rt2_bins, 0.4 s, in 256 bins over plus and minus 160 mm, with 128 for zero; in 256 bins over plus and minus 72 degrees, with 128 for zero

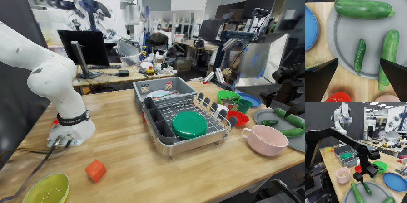R 353 -242 101, 1 -26 -97, -100 2 -2, 86. Camera 47 571 519, 80 -25 -55, -30 -95 0

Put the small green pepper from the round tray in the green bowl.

0 127 126 123 131 129 123 0
